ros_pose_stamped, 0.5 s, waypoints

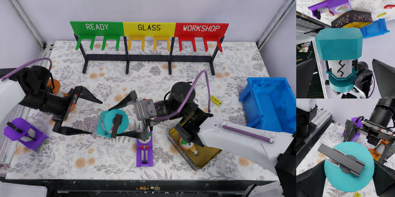R 211 98 233, -27 96 2, 89 24 39, 70. L 250 185 178, -1 -69 -72, 95 -24 22, 98. Camera 14 7 708, 50 0 -87, 1 -100 1
right_pose: {position: {x: 0.2106, y: 0.0979, z: 0.2330}, orientation: {x: -0.303, y: -0.631, z: -0.537, w: 0.471}}
right_gripper: {position: 0.0699}
left_pose: {position: {x: 0.2502, y: 0.1851, z: 0.1784}, orientation: {x: 0.755, y: 0.541, z: -0.220, w: 0.300}}
left_gripper: {position: 0.0982}

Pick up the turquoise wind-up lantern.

right_pose: {position: {x: 0.2103, y: 0.0979, z: 0.2330}, orientation: {x: -0.302, y: -0.631, z: -0.537, w: 0.472}}
right_gripper: {position: 0.0295}
left_pose: {position: {x: 0.2446, y: 0.1777, z: 0.1809}, orientation: {x: 0.743, y: 0.542, z: -0.251, w: 0.303}}
